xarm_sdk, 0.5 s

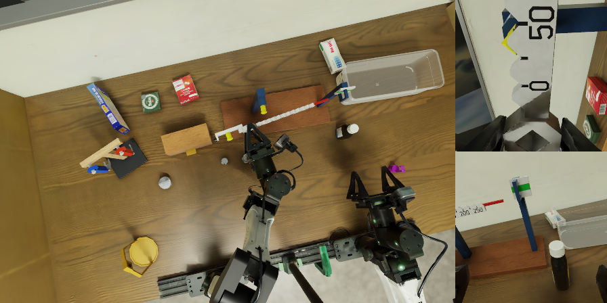R 244 -253 197, 100 -4 -8, -6 -97 -23, 95. L 442 51 197, 99 13 -2, -3 4 -100, 36. Camera 330 135 935, 9 -1 -100, -22 -97 -1
right.set_servo_cartesian([243.6, -252.7, 196.9, -110.2, -75.9, -72.8])
right.set_gripper_position(850)
left.set_servo_cartesian([442.4, 50.5, 196.6, -91.3, 2.7, -82.5])
left.set_gripper_position(321)

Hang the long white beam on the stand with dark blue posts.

right.set_servo_cartesian([243.6, -252.7, 197.0, -110.1, -76.0, -72.9])
left.set_servo_cartesian([451.6, 33.8, 205.8, -89.8, 0.8, -84.5])
left.set_gripper_position(0)
